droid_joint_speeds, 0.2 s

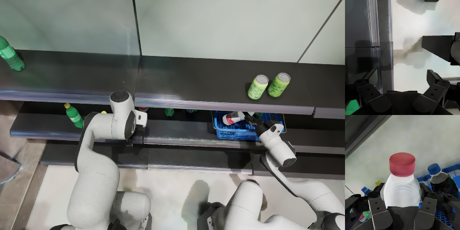R joints 64 -87 -105 -133 -141 190 30, 525 -367 274, 90 42 -10, 30 -78 -54, 58. L joints 1 -41 -1 -154 0 112 45, 324 251 303, -1 0 -100, -100 -1 1, 85. Camera -137 47 1250, 54 1 -84, 5 -100 2

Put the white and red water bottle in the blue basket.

[0.21, 0.08, 0.02, 0.02, -0.21, -0.51, -0.17, 0.78, 0.00, 0.00, 0.00, 0.00, 0.00, 0.00, 0.00, 0.00]
